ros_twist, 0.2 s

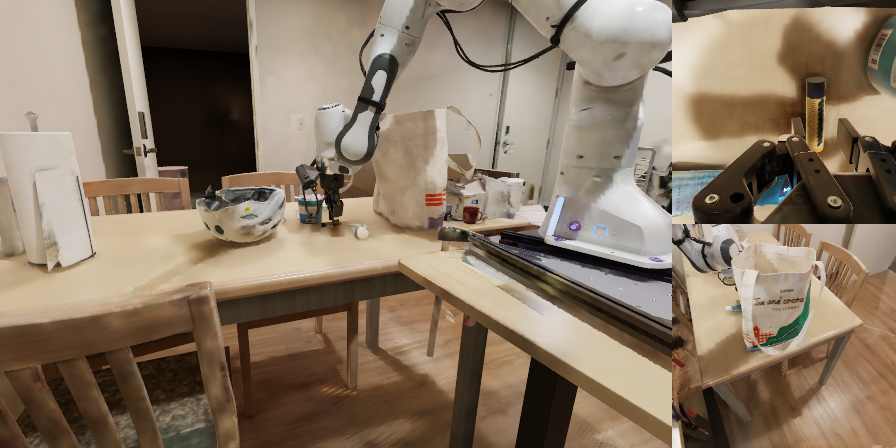R 564 277 23, 21 -14 -97, 96 -13 23, 35. Camera -368 698 287, 88 -40 -26, -42 -91 0

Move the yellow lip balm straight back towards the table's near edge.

twist: {linear: {x: 0.004, y: -0.002, z: 0.000}, angular: {x: -0.01, y: -0.01, z: 0.01}}
gripper: {position: 0.032}
